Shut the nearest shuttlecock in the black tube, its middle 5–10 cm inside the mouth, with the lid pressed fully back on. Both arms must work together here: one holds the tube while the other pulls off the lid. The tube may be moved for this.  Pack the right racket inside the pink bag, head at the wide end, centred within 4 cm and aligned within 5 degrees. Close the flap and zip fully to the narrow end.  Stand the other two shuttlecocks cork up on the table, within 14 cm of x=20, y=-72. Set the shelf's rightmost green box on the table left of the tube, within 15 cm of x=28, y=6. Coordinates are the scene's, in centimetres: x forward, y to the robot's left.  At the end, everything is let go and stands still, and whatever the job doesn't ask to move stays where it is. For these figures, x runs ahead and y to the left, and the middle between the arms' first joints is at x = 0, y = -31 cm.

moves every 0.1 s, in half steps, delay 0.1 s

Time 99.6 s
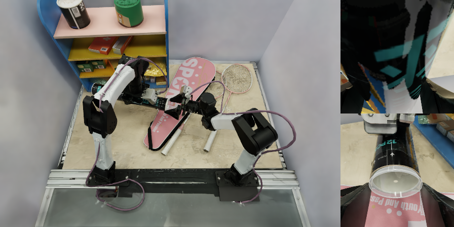C561 R494700371404503527527500596066 L447704384494600500473498404066

R522500497 L488498504
R524500496 L483496505503496506490
R528502496 L483496507505496505490
R530502495 L481496507505496507490
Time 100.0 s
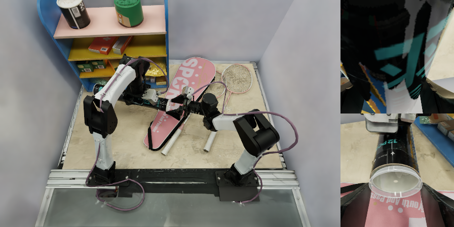C561 R495699370403502526526500597066 L448704383495600499472497404066

R526500500 L481496509505496507490
R521494507 L481496507505496507490
R518492509 L483496507505496505490
R516492510 L486496504503496506490
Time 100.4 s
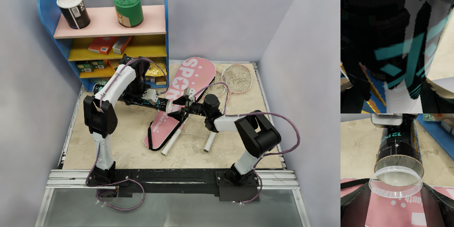C561 R497700368403503524524501597066 L448704383495600499472497404066

R516494510 L490496502
R514494512 L492498499
R514496510 L494498499
R507498507 L496498501
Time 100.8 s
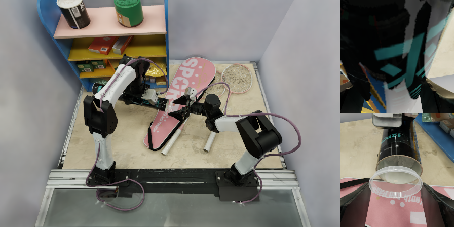C561 R498699369403502525525500597066 L447704384493600500473498404066

R503502504
R501502504
hold
hold
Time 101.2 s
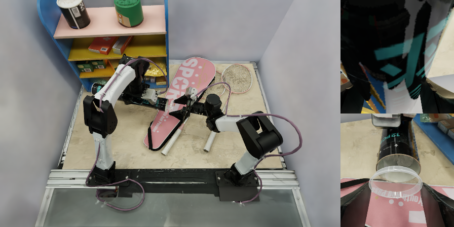C561 R499699369403502526526500597066 L447704384492600500474498404066

hold
R495504505
R489506508
R485506510498500500490
R482508515
R478508516498498502490
R475506518
R476498516
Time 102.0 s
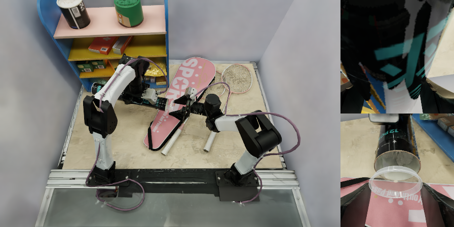C561 R499701370404504526526501597066 L447703384493600501474499404066

R478490512505498505490
R481486509505500505490
R483486509505500505490
R483490509
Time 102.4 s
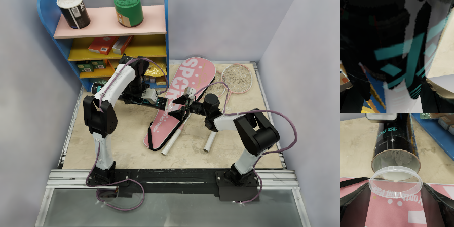C561 R498702370403504526526502597066 L447703384493600501474499404066

R483490509
R485490508
R491492506
R497494505
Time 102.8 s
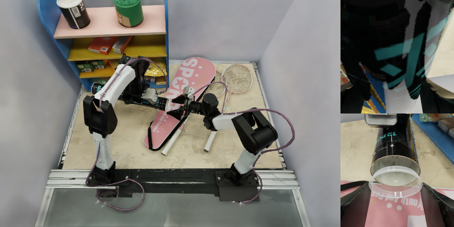C561 R496701371403502526526501597066 L447703384493600501474499404066

hold
hold
hold
hold
